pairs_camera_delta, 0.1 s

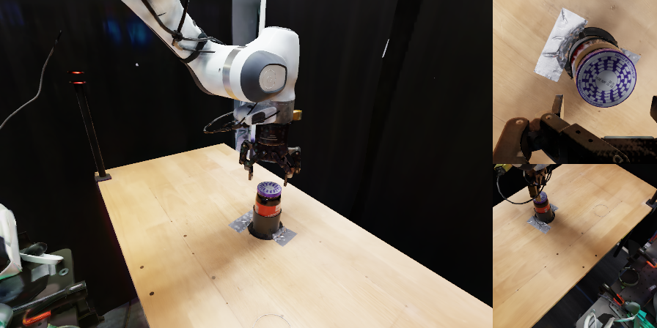R 55 47 629, -3 90 44, 96 16 -25, 84. Camera 487, 4 -89 -46

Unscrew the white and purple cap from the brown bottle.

position x=+3 y=-6 z=+5 rotation rx=+1.0 ry=+1.3 rz=+1.2
